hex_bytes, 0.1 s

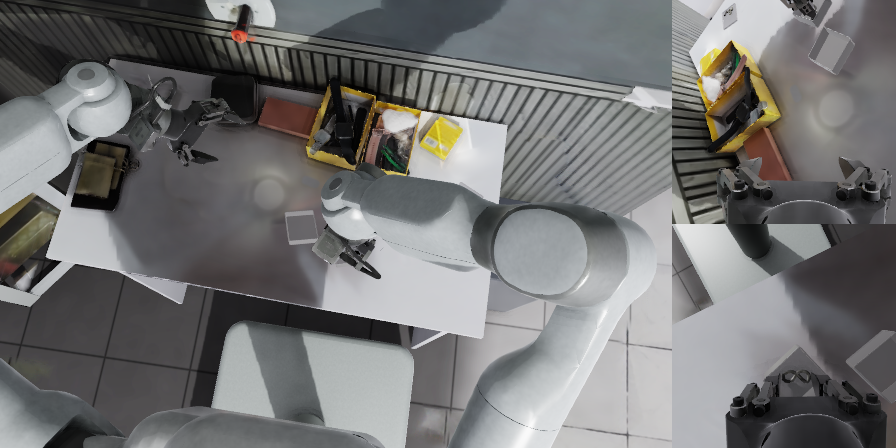R 23 1094 253, 0 100 0, -83 0 56, 36. L -195 977 431, 53 84 15, -63 50 -60, 88. Camera 1113, 0 96 27, 100 0 0

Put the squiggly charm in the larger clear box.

7FB8087E27F87FB8049ED800800800800800800015
